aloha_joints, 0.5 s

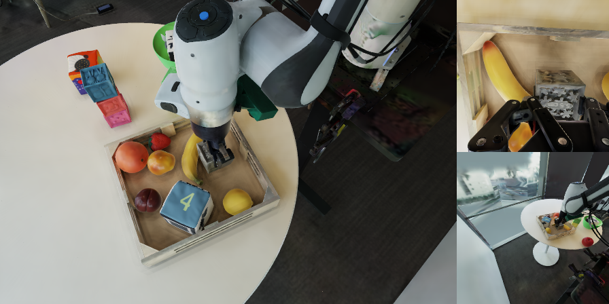R joints 1 22 -2 -123 3 146 12, 576 -11 61, 2 1 -100, 24 97 1, 49. Camera 747 234 648, -30 -34 -89, -75 66 0
[0.017, 0.383, -0.034, -2.154, 0.053, 2.549, 0.204, 0.55]

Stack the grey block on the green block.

[-0.169, 0.165, -0.049, -2.164, 0.032, 2.328, -0.443, 0.10]
